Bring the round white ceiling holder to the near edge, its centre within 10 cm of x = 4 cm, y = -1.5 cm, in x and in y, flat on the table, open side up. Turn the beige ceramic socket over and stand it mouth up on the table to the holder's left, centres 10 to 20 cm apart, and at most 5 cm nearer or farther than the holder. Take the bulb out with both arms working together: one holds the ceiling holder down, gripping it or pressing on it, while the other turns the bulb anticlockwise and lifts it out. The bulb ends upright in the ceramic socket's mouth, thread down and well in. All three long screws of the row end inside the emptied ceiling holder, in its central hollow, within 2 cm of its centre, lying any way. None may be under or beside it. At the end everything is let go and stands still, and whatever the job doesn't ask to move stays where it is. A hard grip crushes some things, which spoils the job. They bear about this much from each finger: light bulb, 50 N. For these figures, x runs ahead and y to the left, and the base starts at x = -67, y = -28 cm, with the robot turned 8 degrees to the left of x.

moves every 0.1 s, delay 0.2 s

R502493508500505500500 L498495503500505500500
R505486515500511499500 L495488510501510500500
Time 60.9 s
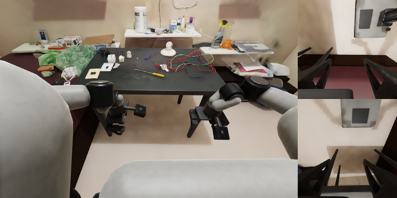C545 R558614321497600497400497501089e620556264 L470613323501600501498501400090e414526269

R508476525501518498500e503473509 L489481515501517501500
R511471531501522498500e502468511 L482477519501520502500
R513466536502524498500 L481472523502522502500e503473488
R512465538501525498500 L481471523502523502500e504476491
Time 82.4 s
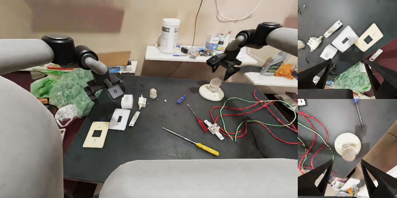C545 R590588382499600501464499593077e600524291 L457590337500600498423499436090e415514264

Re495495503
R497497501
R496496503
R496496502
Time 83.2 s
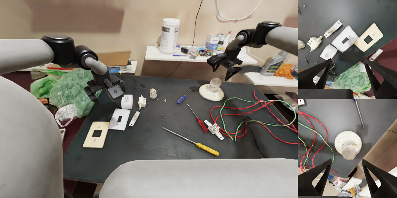C545 R592588382500600499466501594083e598524293 L457590337500600498423499436090e415514264

hold
hold
hold
R502511503
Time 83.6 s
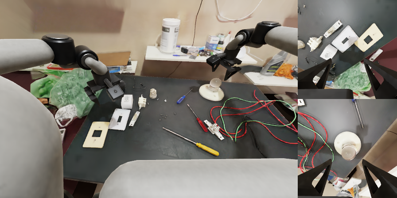C545 R591588383500600499466501594083e598524293 L457590337500600498423499436090e415514264

R504523507
R503533506
R501539501
R499532500
R500525500
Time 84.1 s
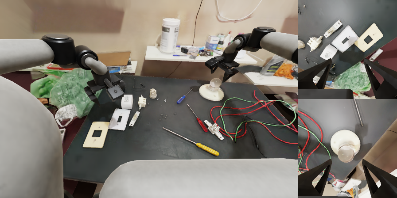C545 R592595385500600500466500594083e596527296 L457590337500600498423499436090e415514264

R500517499
R501513499
R502507499500500500494
R501504499500500500494
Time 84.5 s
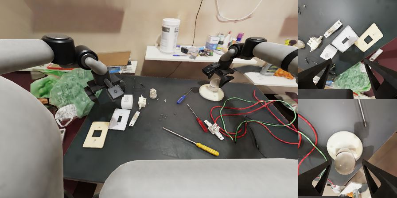C545 R591603386500600500466500594083e595531297 L457590337500600498423499436090e415514264

R501503499500500500487
R502504499500500499487
R502504498500500500487
R502504498499500500487
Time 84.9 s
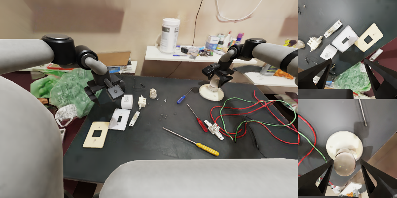C545 R591603386500600500466500594070e595532297 L457590337500600498423499436090e415514264

R501503499499500500487
R501502499500500499487
R501501499500500499487
R501501499500500500494
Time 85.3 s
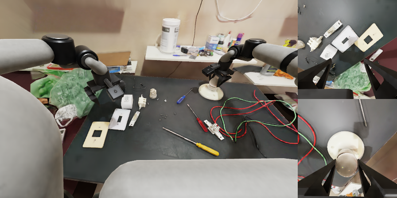C545 R592604386499600500465499594057e595532297 L457590337500600498423499436090e415514264

R501501499500500500494
R501501499500500500494
R501501499500500500504
hold
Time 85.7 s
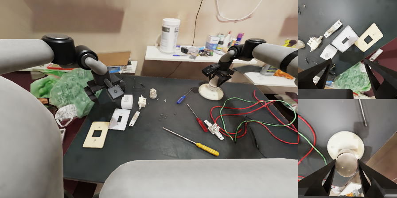C545 R592604386499600501466499594057e595532297 L457590337500600498423499436090e415514264

hold
R500489499499498500500
R500476499499496500500
R497464498500494500500
R494455497502493500500
R481463484502491500500
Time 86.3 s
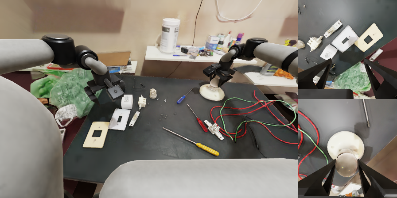C545 R592602384500600498462502593057e596530296 L457590337500600498423499436090e415514264

R471477470502490500500
R467489462501491500500
R469490461502492500500
R467488462502492500500
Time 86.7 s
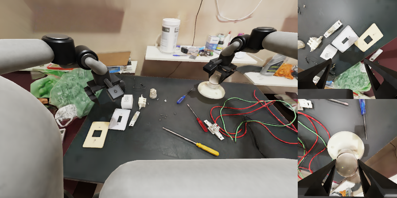C545 R583593374500600498450501587057e601522289 L457590337500600498423499436090e415514264

R464488463502491500500
R464489463502491500500
R464490462502491501500
R464490462502491501500
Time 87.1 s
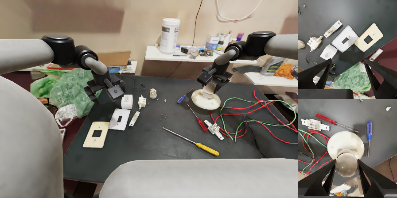C545 R569592357500600498440502580057e606515279 L457590337500600498423499436090e415514264

R464491462502491500500
R464492462502491500500
R464492463503491500500
R465493463503491500500e502496491
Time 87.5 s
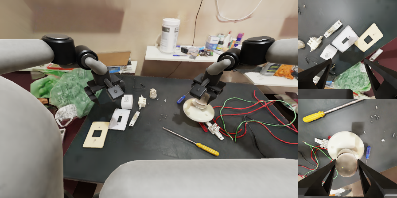C545 R554592339500600497430502571057e607511272 L457590337500600498423499436090e415514264

R463493463502490500500e501498495
R464495461501490500500
R464497460501491499500
R462495460502490499500
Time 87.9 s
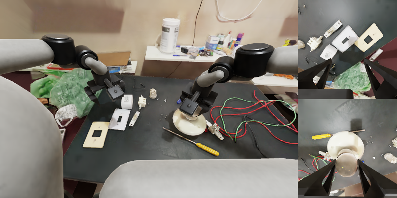C545 R540591323499600499421500562057e608509270 L457590337500600498423499436090e415514264

R460494461502489500500
R462496462502489500500e483488514
R464496463502490500500e478485518
R470502473502491500500
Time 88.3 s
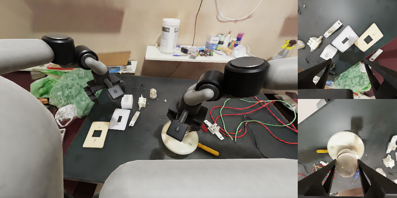C545 R526591305500600498414501552057e605508272 L457590337500600498423499436090e415514264

R476511480502493500500
R488523489501496500500
R493527497e482502519
R497522502e484497513
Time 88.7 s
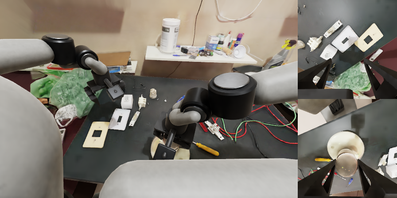C545 R516595293500600499410501543057e598507280 L457590337500600498423499436090e415514264

R498513503
R497507504
R498508502
R498504504
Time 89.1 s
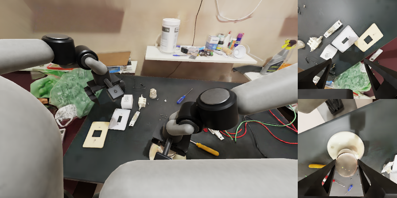C545 R515603292500600499409500542057e594508285 L457590337500600498423499436090e415514264

R500503504e493496503
R500500500500500500500
R500500500 B500500500
R501495500
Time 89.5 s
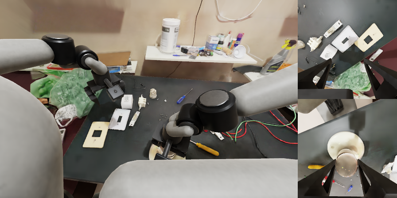C545 R515604292499600499409500542057e593508285 L458590337500600498423499436090e415514264

R501495500
R500496501
R500497502e502502500
R499498502e502502500
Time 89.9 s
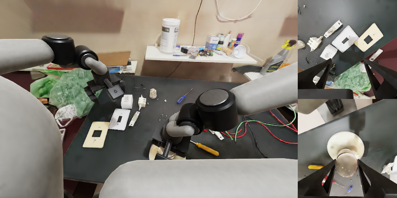C545 R515604292499600498409500542057e593507285 L457590337500600498423499436090e415514264

R499498502
R498497502
R499498502
hold
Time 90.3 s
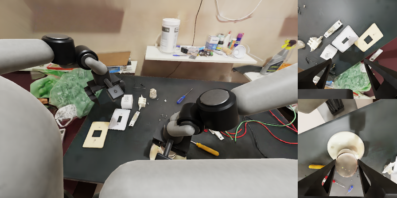C545 R516604292500600498409500542057e593507284 L457590337500600498423499436090e415514264

hold
hold
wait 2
R499499500500500500521
R499499500500500500521
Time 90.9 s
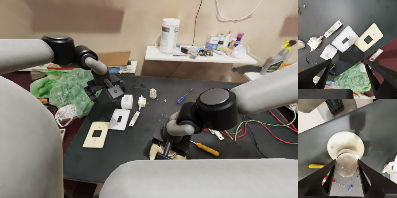C545 R516603293500600499409500542057e593507284 L457590337500600498423499436090e415514264

R500500500500501500515
hold
hold
hold
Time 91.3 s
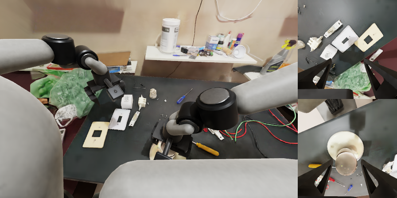C545 R516603293500600499410500543076e593507284 L457590337500600498423499436090e415514264

hold
R500488500 L500499499499499495500
R500476500 L501498498498498491500
R499464510501502500500 L501495499497496486500
R500461518501504500500e502476479 L500496498495495483500
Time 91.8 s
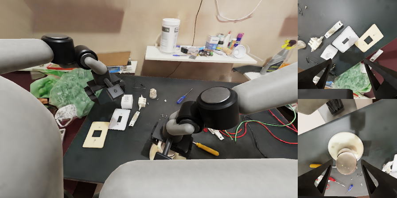C545 R515601292500600499410500543076e594506283 L458590338504600498424501435090e415514264

R497476536501504500500e494485495 L500496497494494479495
R496493549501503499500 L500495497494493477495
R495504558501504499500 L500495496494493477494
R491506548 L500495497493493477500
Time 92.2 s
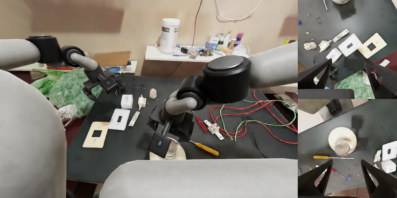C545 R514588302499600500411499546076e594500279 L460587337529595493430516431086e414515262

R490506549498501500494 L501495497493493477500
R491506551499503500494 L500495497493493477500
R491506550499503500495 L500495497494493477495
R490506550 L500495497494493477495
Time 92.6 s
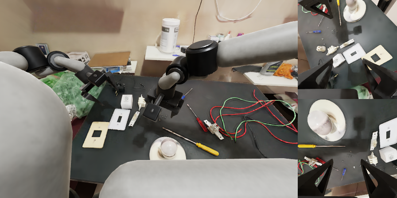C545 R511590324500600501413499550073e589505289 L461584335559580488444530423082e412518262

R491506552499502499500 L500495497493493477495
R491507551e481528524 L500495497493493477500
R490507550500502500500e479529523 L500496496493494478500
R490508549 L501496495493494478500
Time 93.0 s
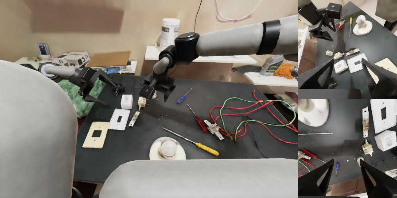C545 R508591346500600501416500554070e582513298 L462581335583555490464540416075e411522262

R491508545499502500494 L500497495492494477494
R490505542499502500494 L500498494492494477494
R490505530 L500499495493495480495
R492505522 L502498495494496482500
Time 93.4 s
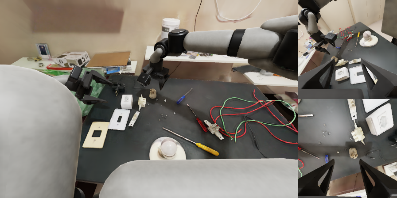C545 R506593367500600501418500557066e572522305 L463577334597525495485541410070e410528263

R495504510 L503498496496497486500
R497502503 L502500496496498489500
L504500496498500493500
Re497496499 L503500497499500497500
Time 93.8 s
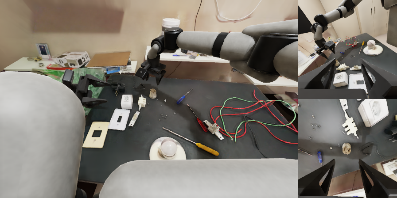C545 R504594375500600501418500558064e565525309 L462576334600504501500536407067e410532263

Re497496499 L503500498
L503500498
R499498500 L502500498
R499499500 L502500498
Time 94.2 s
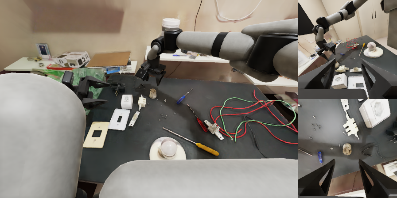C545 R504594374501600500418501557064e564525309 L462576333600501501501535406067e410534263

hold
hold
hold
hold
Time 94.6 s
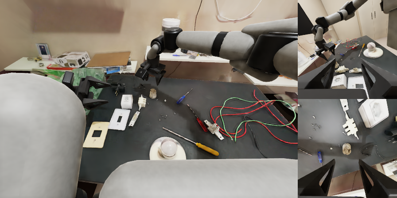C545 R503594374500600500418500557064e564525309 L463576333600500501501535406067e410534262

hold
R501514500
R502527501
R503535500
R503537499
R501531499
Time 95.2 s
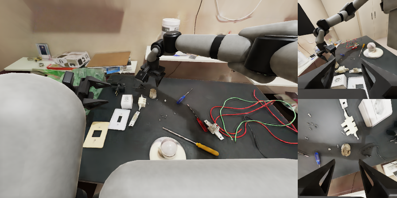C545 R503599375500600501418500557064e563527309 L463576333600500501501535406067e410534262

R499526499
R500518499
R500512499
R501506499500501500494
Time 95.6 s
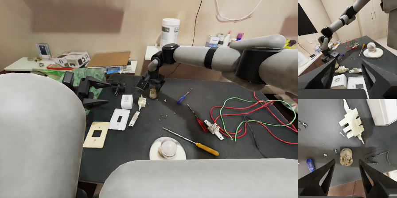C545 R504610375500600500418500557064e562532310 L463576333600500501501535406067e410534262

R500504499500501500494
R501503499500500500487
R502503500500500500487
R502502500500501499487
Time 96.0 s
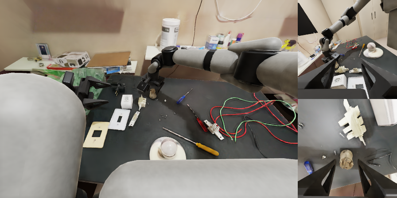C545 R504612375500600500418500557056e561533310 L463576333600500501501535406067e410534262

R502502500500501499487
R502502500500500499487
R501501500500500500487
R501501500500500500487
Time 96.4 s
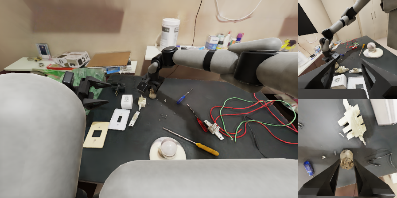C545 R504612375500600501418500558036e561534310 L463576333600500501501535406067e410534262

R501501499499500500494
R500501499499500500494
R499501499500500500494
R499501499500500500504
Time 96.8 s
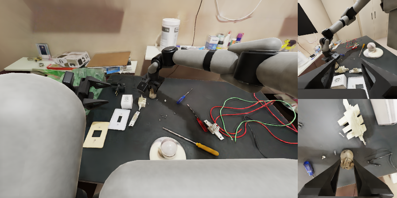C545 R504612375500600501418500558035e562533310 L463576333600500501501535406067e410534262

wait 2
R500488499
R500475499
R500465496500500503500
R503459496502500505500
R504466493503500514500
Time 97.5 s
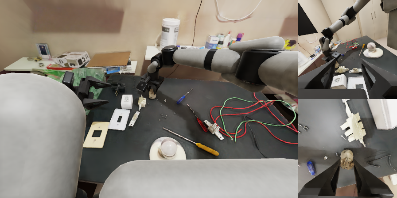C545 R503609373500600499418501557035e564532309 L463576333600500501501535406067e410534262

R505472492504500522500
R508478489503500526500
R509481485502499526500
R506480483503499526500
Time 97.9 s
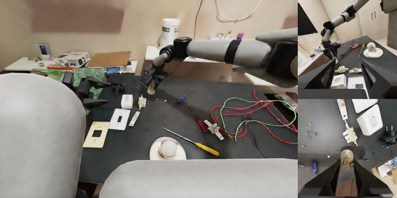C545 R503597369478597501419481555035e576527305 L463576333600500501501535406067e410534262

R505479483503499526500e539510478
R505479483503499526500e535513478 L511500502
R506481483502499527500 L522499504
R505482481502499527500 L537499505
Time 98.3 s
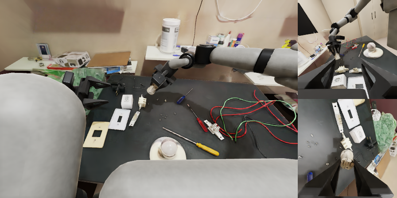C545 R505591361444583503429451551035e592530297 L463576333600500502502535406067e410534263

R504480482503499527500 L545496508
R504478482503499526500 L548496508
R505480482503499526500 L547497508
R505480482503498526500 L539497507
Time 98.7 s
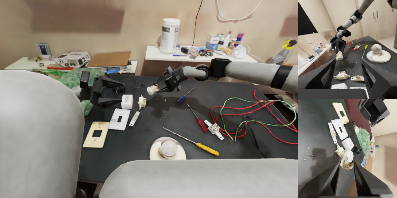C545 R506585352417556502452427548035e602536290 L477576335600499502503535406067e411535265

R504481481502498526500 L531497505
R504482483502498524500 L516499503
R503483484503499522500e506525490 L506500501
R503485489502499517500e504521492
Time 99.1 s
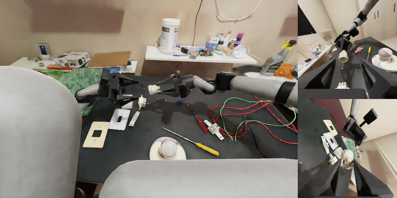C545 R508578344403523501479413545035e606543285 L491575338600498502502535406067e413537269

R502489490501499513500
R501493497501500506500
R500492501502500503500
R500493502
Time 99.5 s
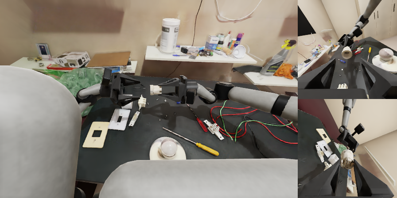C545 R509576339400503500497410544035e607550283 L491575338600499501502535406067e413538269

R501492502
R501493503
R500493503
R500495502
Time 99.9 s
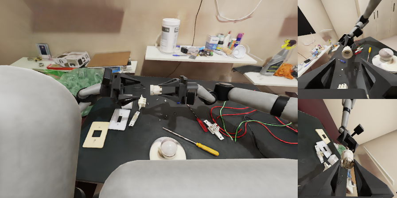C545 R509575339400502500498410544035e607551283 L492575338600499501502535406067e413537269

R501497501
R501497501
R500498501
hold
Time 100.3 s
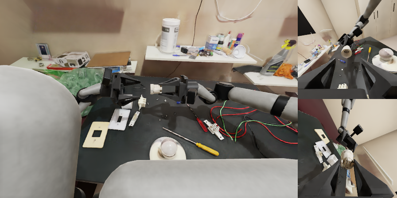C545 R510574339400501500499410543035e607551283 L492575338600499501501535406067e413537269

hold
hold
L510500502
L520500504
L527499504
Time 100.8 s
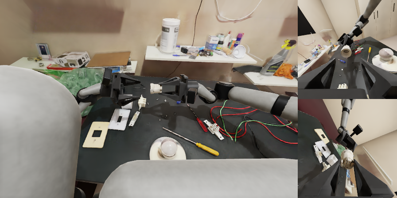C545 R510574340400501500499410543035e607551283 L492576338600499501502535406067e413538270

L528498502
L523498500
L518498499
L512498499
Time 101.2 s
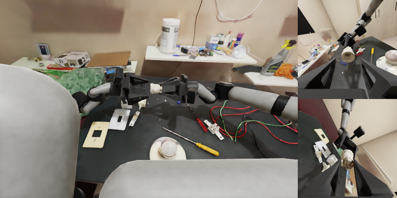C545 R510574340400501500499410543035e607551283 L501576340600500502502535406067e415540273

L508497499
L504498500500501499460
L502498500500501500460
L501499500500501500460
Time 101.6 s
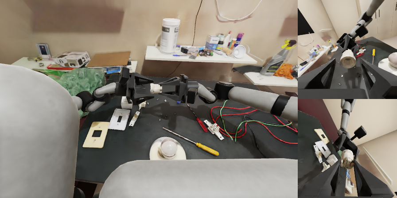C545 R510574340400501500499410543035e607551283 L505576340600499501502535406060e415541274

L500499500500500500461
L500499500500500500461
L499499501500500500461
hold
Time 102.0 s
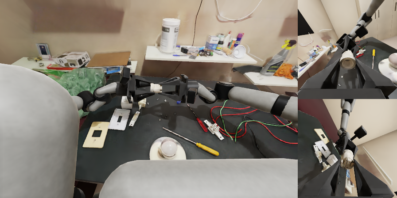C545 R510574340400501500499410543035e607551283 L506576340600499501501535406040e416541275

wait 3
R500500499500500500521
R500500500500500500521
R499500500500500500515
hold
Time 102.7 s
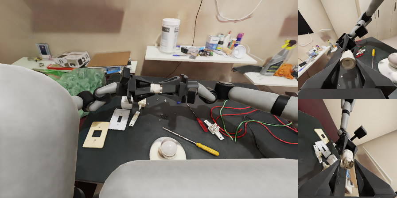C545 R510574340400501500499410543046e607551283 L506576339600499500501535406040e416541275

hold
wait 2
R510500499494500498500 L495500500503503504490
R520501499489500496500 L489500499506506508490
R529506493484500493500 L484500497511509513490
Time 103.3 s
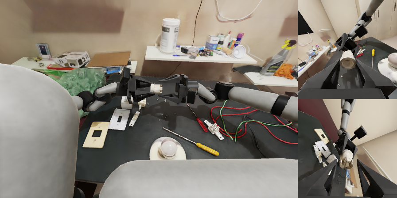C545 R510573340400501500499410544054e608550282 L506576339600500500500535406040e416541275

R532511488481500492500 L480503495513510517490
R527518476479500492509 L482506488514512519490
R522521469478500492509 L485507484514513519490
R518525463477500491512 L488508481515513519490
